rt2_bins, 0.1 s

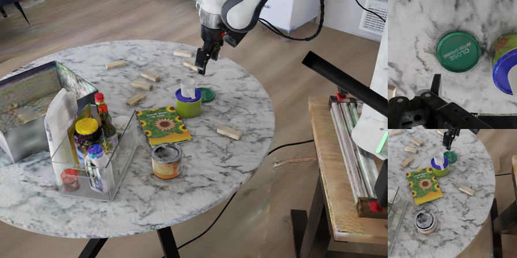R 505 -189 140, 10 -13 -99, 38 92 -8, 88. Camera 425 992 814, 8 -78 -62, -99 -10 -1

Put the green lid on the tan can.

0 126 122 124 129 130 142 1
